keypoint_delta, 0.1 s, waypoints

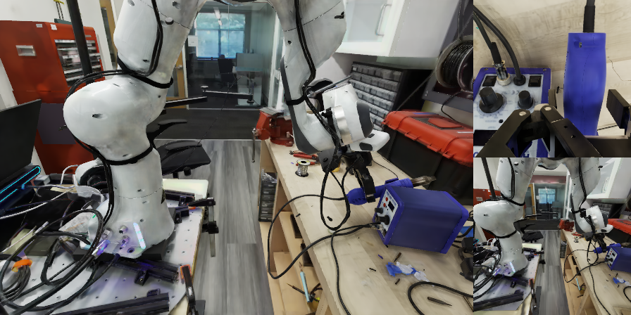R 414 404 581, 43 89 -12, 20 3 98, 56. Camera 480, 1 45 90, 100 -3 0

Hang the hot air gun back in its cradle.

R472449510499500505497500496
